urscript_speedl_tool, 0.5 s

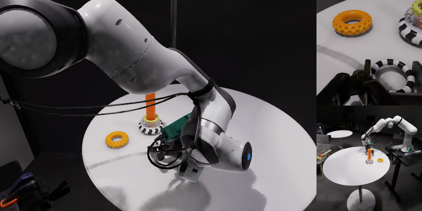R -17 499 588, -65 42 63, 71 5 70, 59. Camera 521, -1 49 87, 100 2 0

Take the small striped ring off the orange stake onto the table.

speedl(in_tool([-0.002, -0.002, 0.002, -0.01, -0.01, 0.01]), a=5)
rq_move(114)
